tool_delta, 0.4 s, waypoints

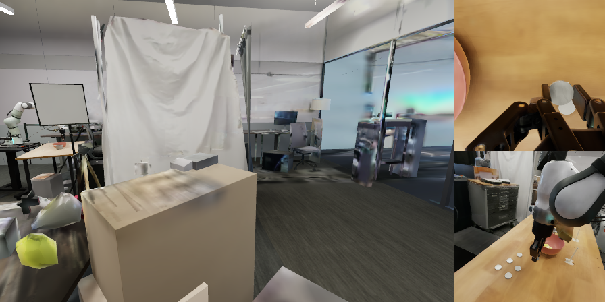R -2550 531 3402, 2 100 0, -37 0 93, 27. Camera 615, 0 20 98, 100 0 0

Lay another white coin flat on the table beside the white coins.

R452467564500502507473
